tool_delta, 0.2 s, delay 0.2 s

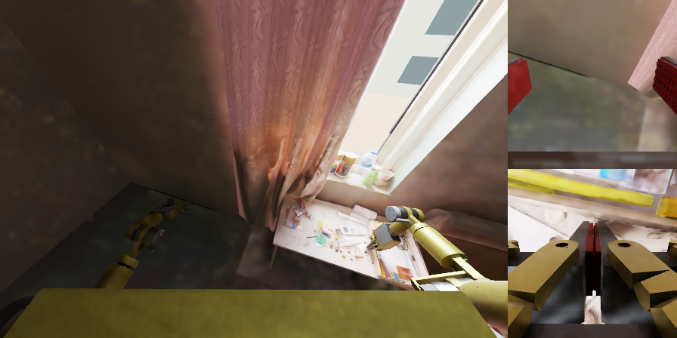R 657 945 340, -1 100 1, -12 1 -99, 0. L -406 785 518, 2 65 76, 100 -2 0, 83. Base. Camera 973, 1 70 71, 100 -1 0

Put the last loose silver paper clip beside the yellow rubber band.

R498506488500501516537 L500500500500500500500
